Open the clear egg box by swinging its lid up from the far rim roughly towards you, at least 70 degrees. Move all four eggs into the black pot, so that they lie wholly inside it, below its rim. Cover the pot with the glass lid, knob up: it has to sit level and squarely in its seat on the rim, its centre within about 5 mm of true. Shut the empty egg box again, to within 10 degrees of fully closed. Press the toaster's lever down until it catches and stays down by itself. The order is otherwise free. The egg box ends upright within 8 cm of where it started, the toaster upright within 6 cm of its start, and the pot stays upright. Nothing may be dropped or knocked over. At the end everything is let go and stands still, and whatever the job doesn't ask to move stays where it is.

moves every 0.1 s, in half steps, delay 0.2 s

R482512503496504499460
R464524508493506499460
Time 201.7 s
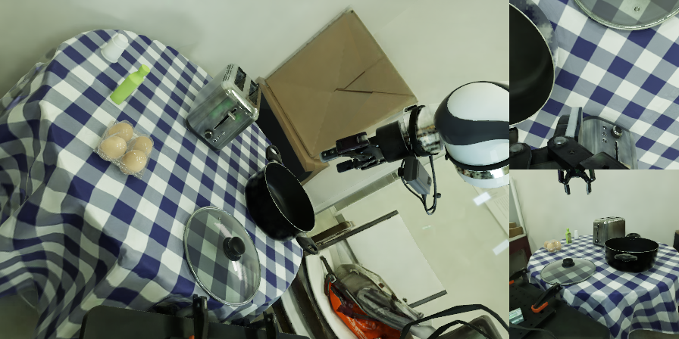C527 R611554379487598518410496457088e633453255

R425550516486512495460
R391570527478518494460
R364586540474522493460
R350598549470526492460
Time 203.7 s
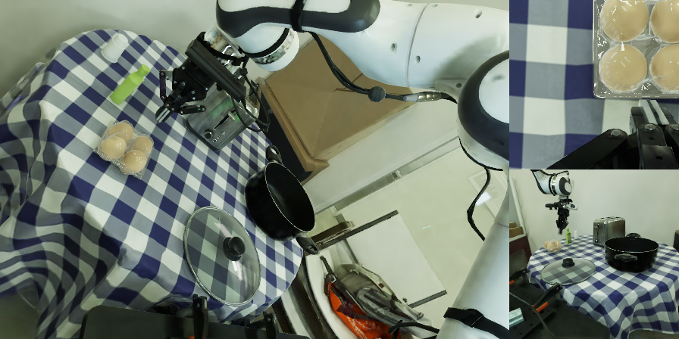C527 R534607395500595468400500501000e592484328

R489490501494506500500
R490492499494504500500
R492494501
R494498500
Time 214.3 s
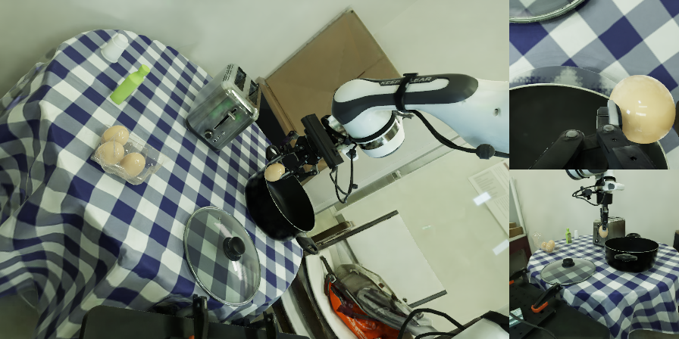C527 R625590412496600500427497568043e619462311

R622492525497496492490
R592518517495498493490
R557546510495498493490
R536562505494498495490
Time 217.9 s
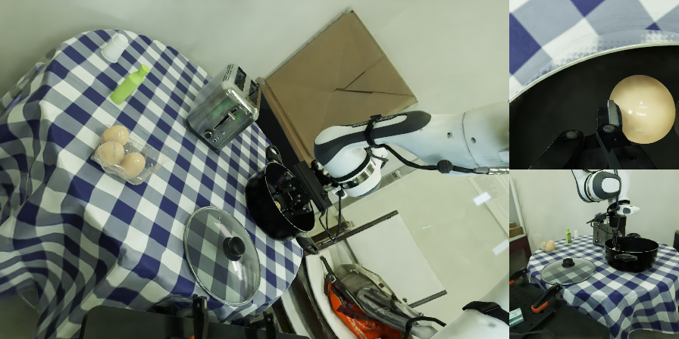C527 R641618406499600498426501567043e621471324

R508516518504498498521
R507510519504498498521
R507478519504498498520
R508448518504500498512
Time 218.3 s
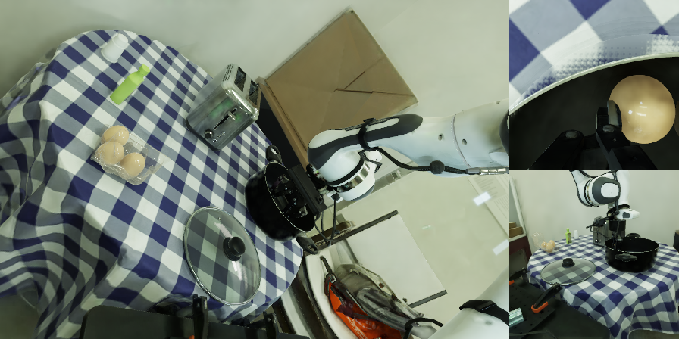C527 R641620405500600498426501567052e621473325

R499410513
R489376501
R461376487500492497500
R435390475498486496500
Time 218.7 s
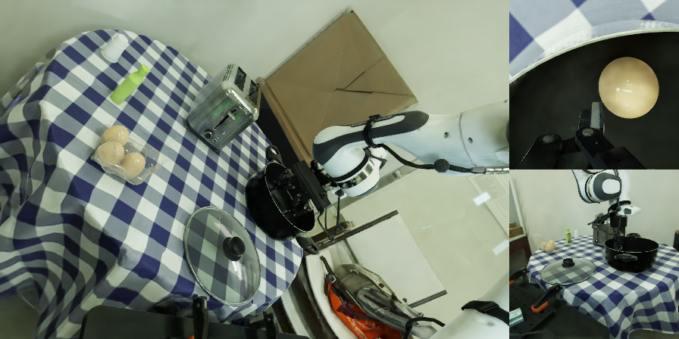C527 R641612409499600500426499567063e621470322

R391432458498476496500
R357468444497468495500
R333496436497464495500
R321508434497460495500
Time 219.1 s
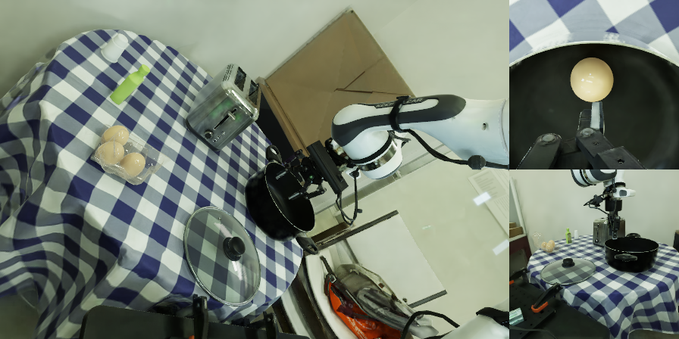C527 R628598407498600501418498557063e619463313

R320512438500460494500
R326510443502460494500
R329510449505462494500
R331508450505462494500
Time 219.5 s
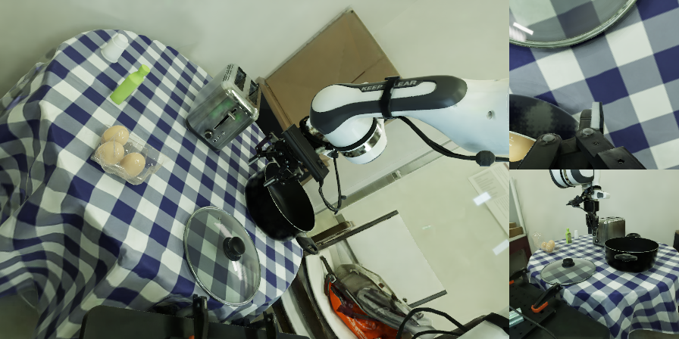C527 R599600399498600498407499537063e613462309

R331510453504462495500
R330512454504460495500
R329516462505460497500
R325520469507460495500
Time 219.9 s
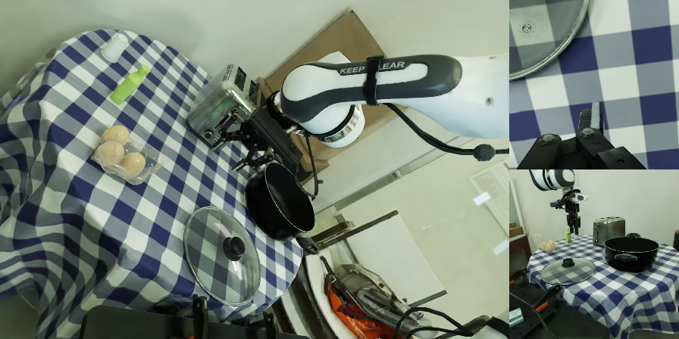C527 R568601389498600498401498513063e606462307

R324524476505462494500
R324528479505462494500
R343530485504466495500
R365532488502470494500
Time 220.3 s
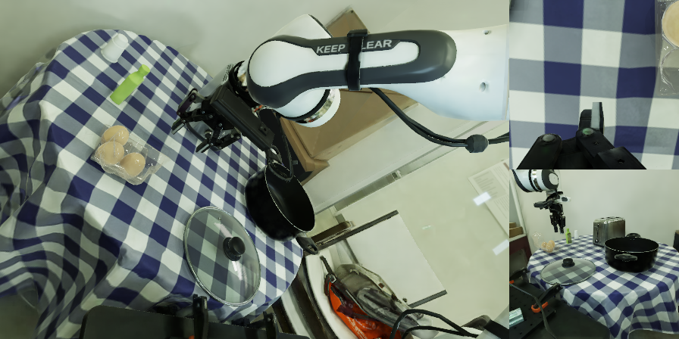C527 R541602382497600499400497491063e598465307

R408546496501480493500
R441558504502488491500
R471572512502494491500
R488580514502498491500
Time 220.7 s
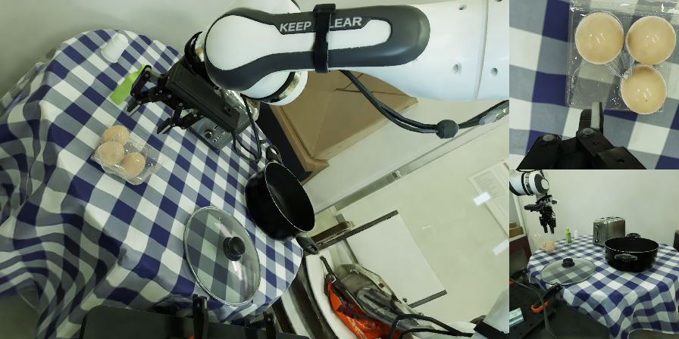C527 R526605379497600499402497480063e592469310

R493562517504500495500
R494542516505500497500
R495524517505500497500
R495512517505500497500
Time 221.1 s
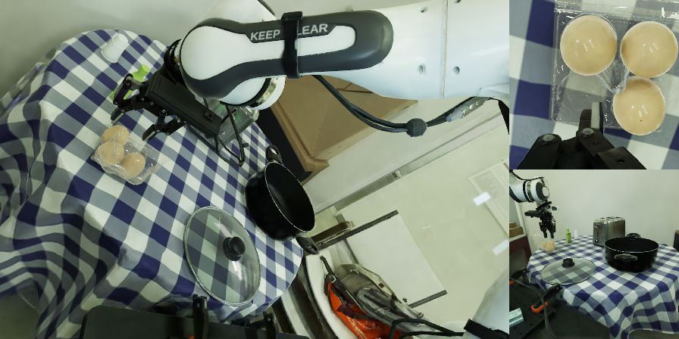C527 R525614378499600498402498479063e588473313

R497508516505500497500
R498508514505500497500
R499510510504502495500
R499510507
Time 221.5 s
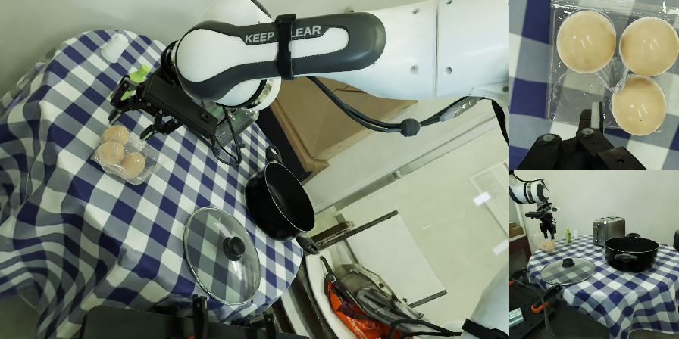C527 R525614379499600499402499478063e587474314

R499508504
R497504503
hold
hold
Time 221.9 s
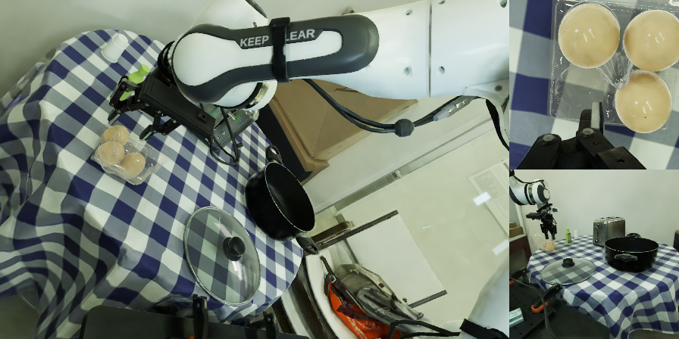C527 R525615380500600500402500479063e586475314

hold
R501498498
R503498497
R503498497
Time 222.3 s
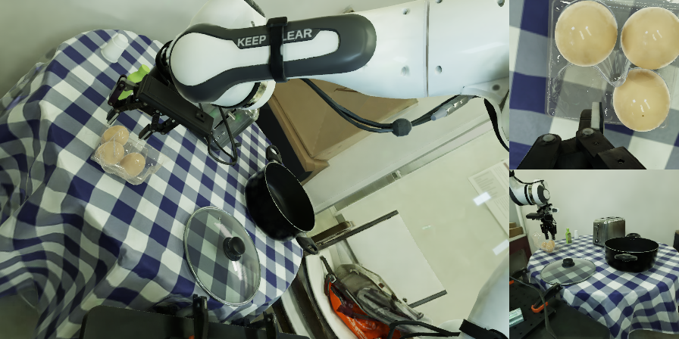C527 R524615381501600500402501480063e586475314

R503498497
R503498497
R503498497
R503498497
R503498497
R503498497
R503498497
R503498497
R503498497
R499508502500492500500
R496520505500484500500
R496528505500484500500
R493536505499486502500
R492540506500490503500
R491542508500492503500
R489536509500492503500
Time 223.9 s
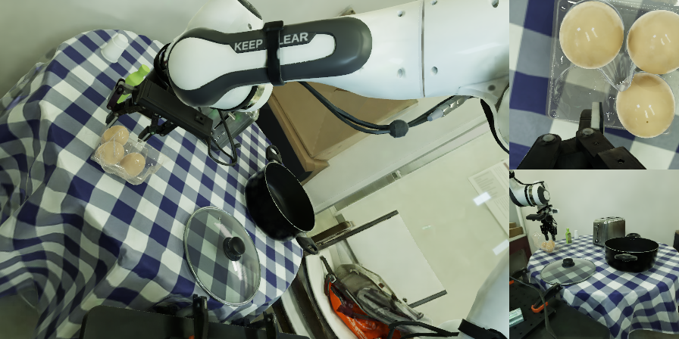C527 R525618380502600500403501476063e585476315

R489530509500492503500
R488522511500494503500
R489516512500494503500
R488512514500494503500
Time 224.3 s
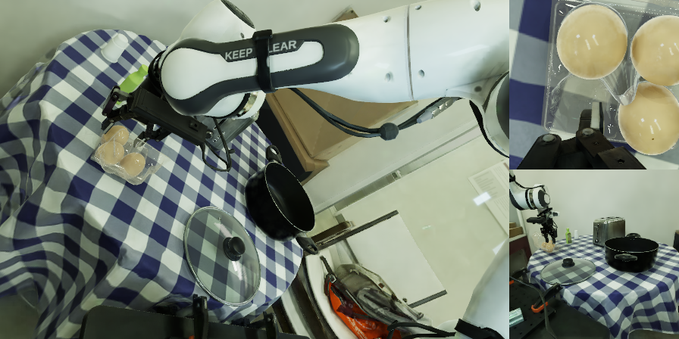C527 R525622380501600500403501475063e584478316

R488510514500494503500
R488508514500494503467
R489508512500494503467
R491506511500494503471
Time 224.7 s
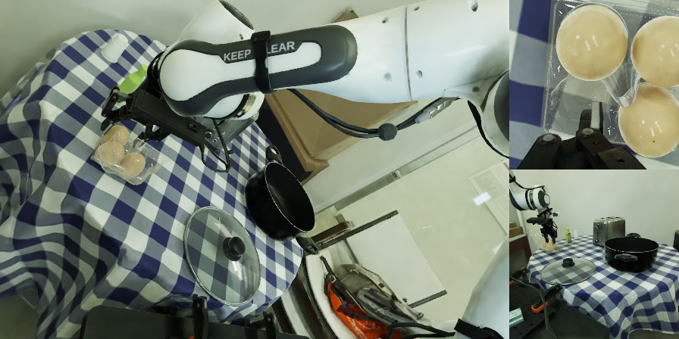C527 R525622380501600500403501475060e584478316

R493506508500496503480
R495502506499498502487
R496500505499498502487
R496486505499498502487
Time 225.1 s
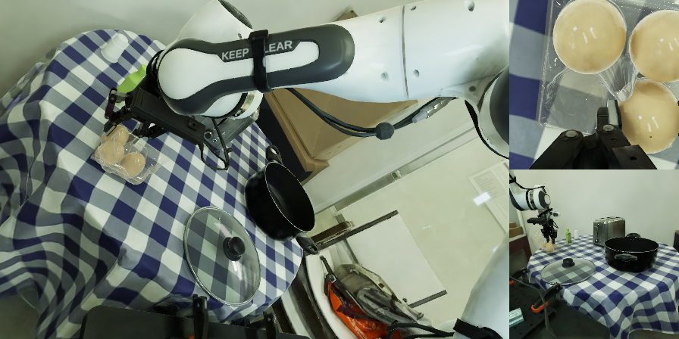C527 R524622381501600500404501473043e584479317

R497472503
R499450502
R501428498
R508402497
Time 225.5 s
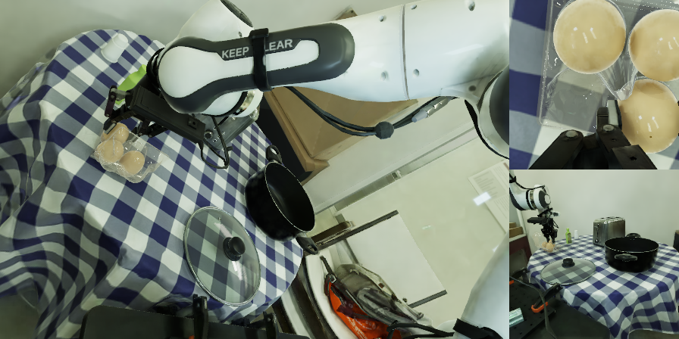C527 R523621382500600501404501473043e584478316

R517384493
R547392498
R572408502
R625436512
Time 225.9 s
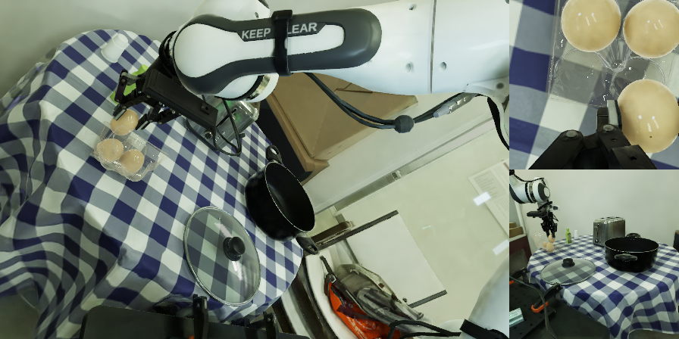C527 R523608384500600502404501473043e588473313

R666458518
R693468523
R701470522
R696468523
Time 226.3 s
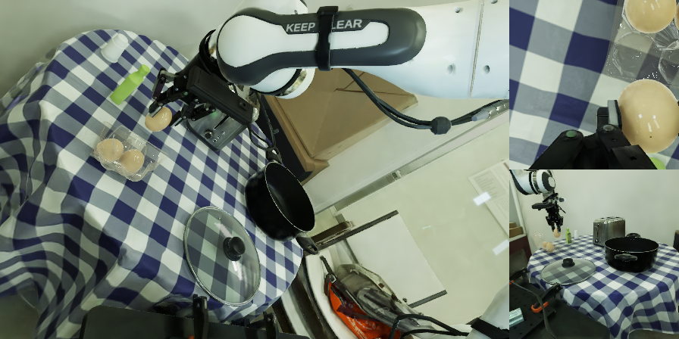C527 R542601391502600502404502473043e597467311

R687466520
R681468521498500506490
R677468522499500507490
R676470524499500507490
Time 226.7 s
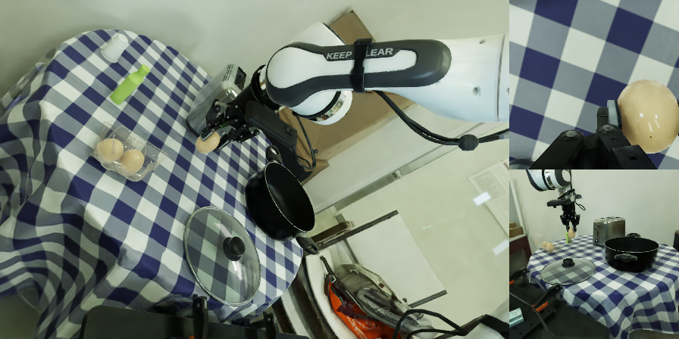C527 R573598399503600501404503473043e607464310

R675470525499500507490
R673472527499500507490
R672472528498500506490
R669472531498500506490
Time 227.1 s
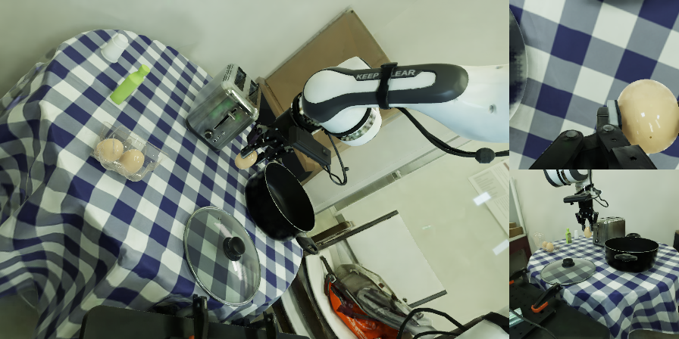C527 R605595407503600501404503473043e616462310

R668470536498500506490
R659470541496500507490
R652476543496500507490
R622490540496500507490
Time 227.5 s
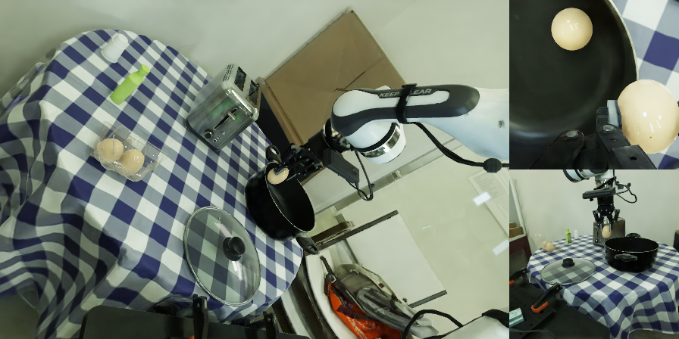C527 R630591411503600502404504473043e622462311

R593502536496498507490
R553524528496498507490
R525540520498498506490
R502534513498500506490
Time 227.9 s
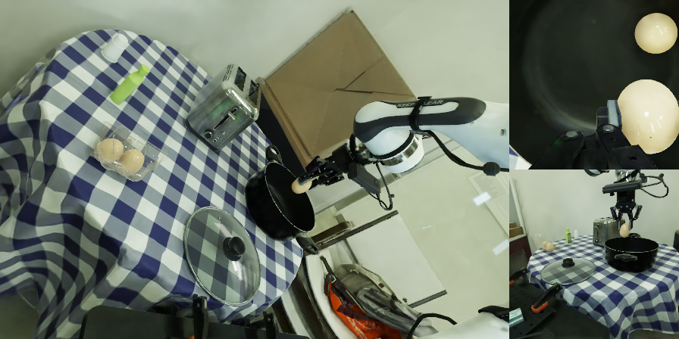C527 R649591416503600501404503473043e626464315

R494524510
R492510512
R492500512502500507490
R492498512502500507490
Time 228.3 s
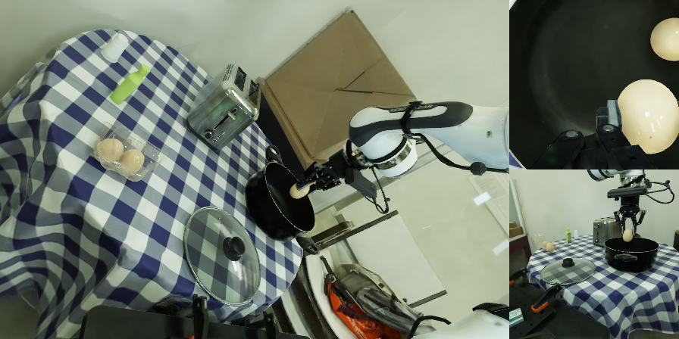C527 R650594416503600499404503473043e627466317

R491498511502500507490
R493500508
R497502503
hold
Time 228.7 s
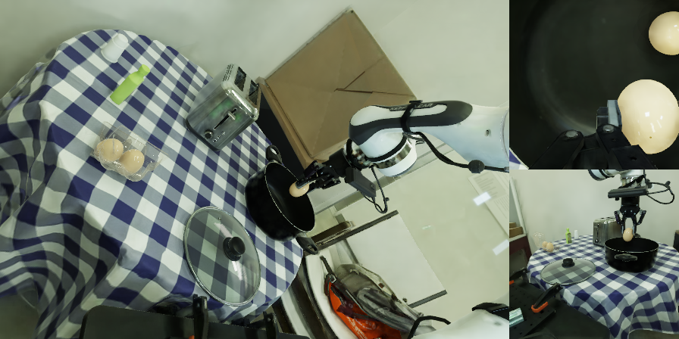C527 R649594417501600501404501473043e627466318

hold
hold
hold
hold
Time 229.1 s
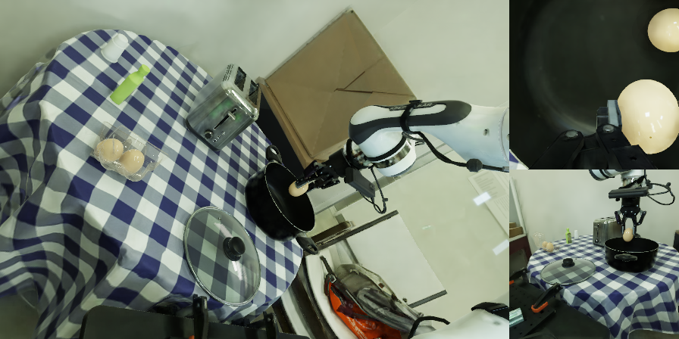C527 R649594417500600501404500473043e627467318

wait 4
R498516520
R497534543
R498564572
R498588594
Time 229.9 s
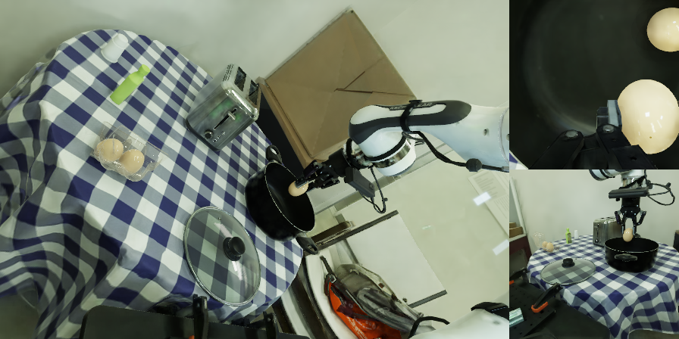C527 R649595419499600501404500472043e627469321

R500606585
R503616569
R504606546
R506590532
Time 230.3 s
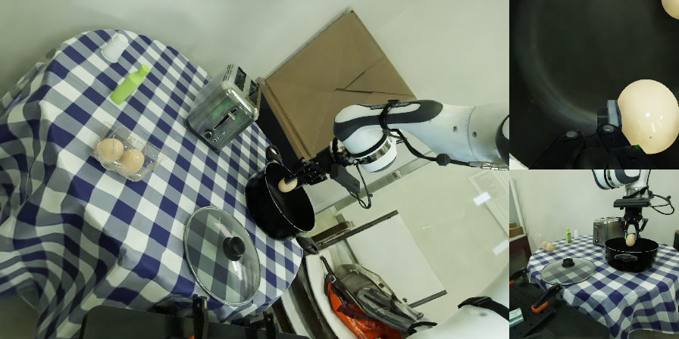C527 R648609429499600499404499473043e627478331

R507566525
R506548521
R503528518505500497490
R502514515505500497490
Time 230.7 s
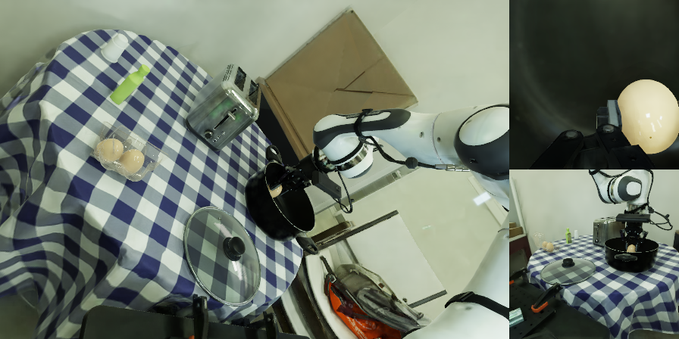C527 R648620430499600498404498473043e627485337

R502506515505500497520
R501500514505500497520
R502468513505500497520
R501438508504500498512
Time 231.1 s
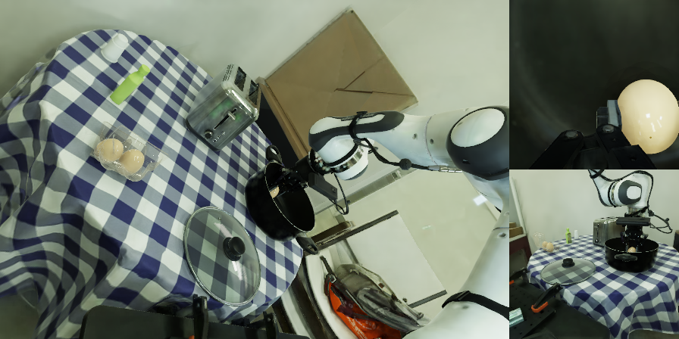C527 R648621431499600498404499473052e627487338

R490400499
R481368486
R454370462494494498500
R431388442488488495500
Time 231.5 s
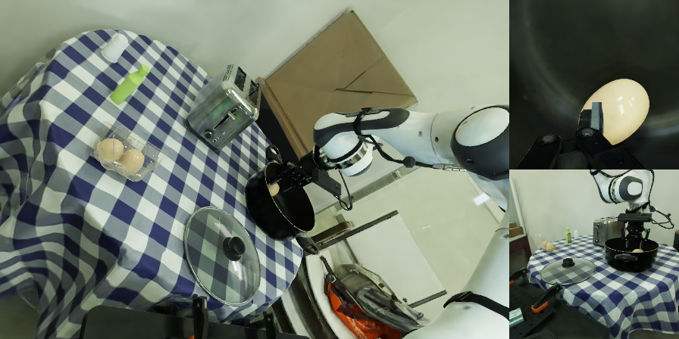C527 R647610435498600502404499472064e626483334

R391430412481482491500
R361468391478476489500
R339494380476476487500
R330504375476474487500
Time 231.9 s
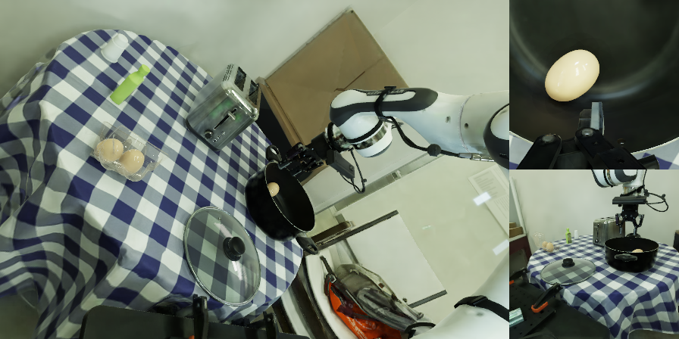C527 R630600429498600495408497462064e621476328

R333504375478474486500
R340500379479474487500
R346496381479474487500
R349496384479474487500
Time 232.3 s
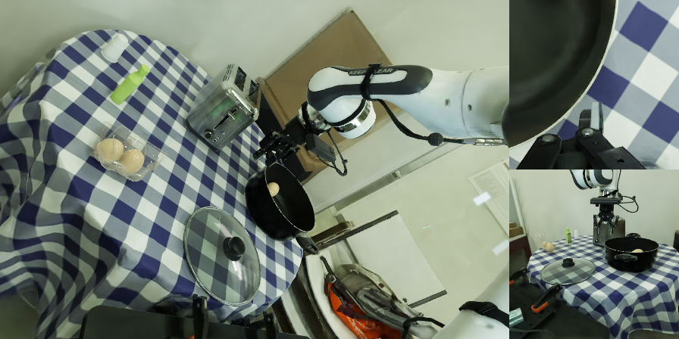C527 R604602416502599486414494450064e613473325

R352496386481474486500
R352498389482474484500
R351500394482474484500
R352502399482474484500
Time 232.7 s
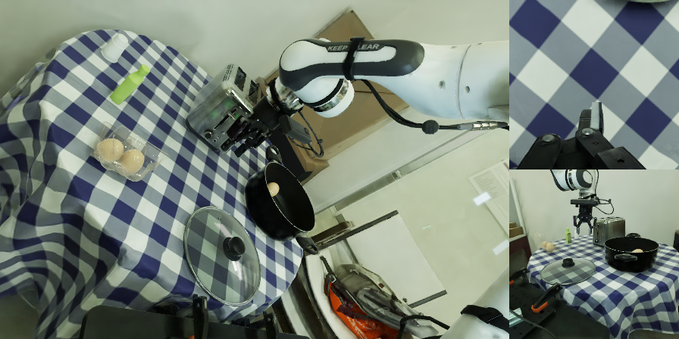C527 R577603401506597476422489438064e605472322

R352504408482474484500
R353510419483474483500
R371514432486476482500
R387518444488478484500
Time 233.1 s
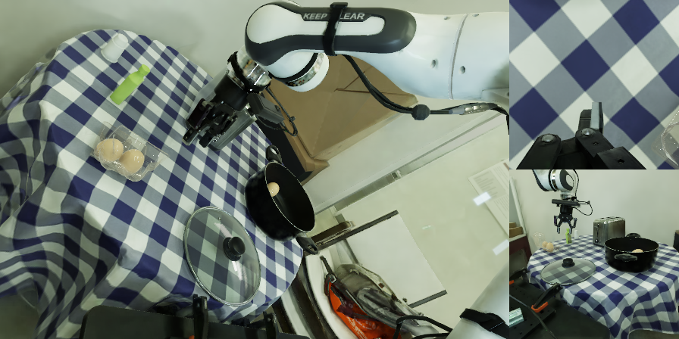C527 R548603383512594467434483427064e595475321

R429532459492486485500
R463544470496492486500
R500558479499496486500
R521564482502500486500
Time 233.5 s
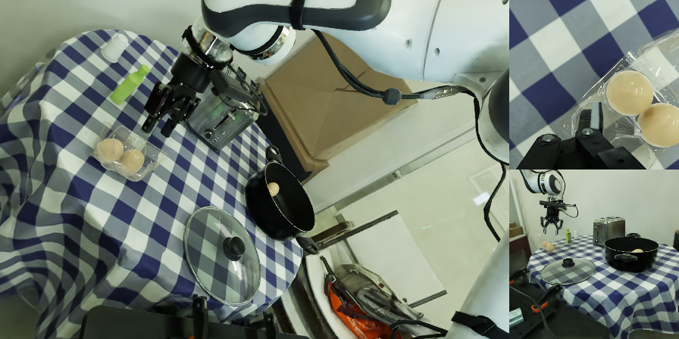C527 R534606375517592464440480422064e589480322

R524548491503500487500
R518530497506502490500
R517514502506502490500
R514504505508502491500
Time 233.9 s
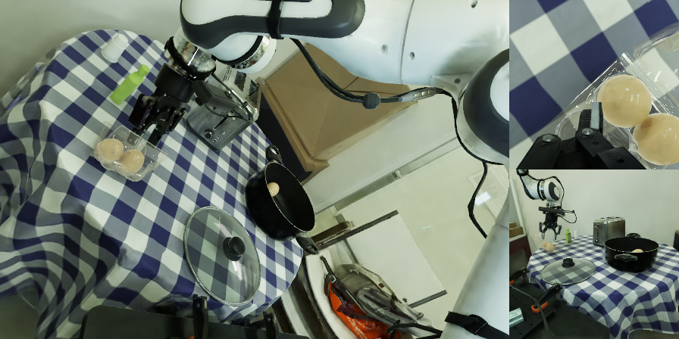C527 R535613372519590461440479422064e587483324

R514500505508502491500
R514500505508502491500
R513500501507500492500
R510500498505500494500
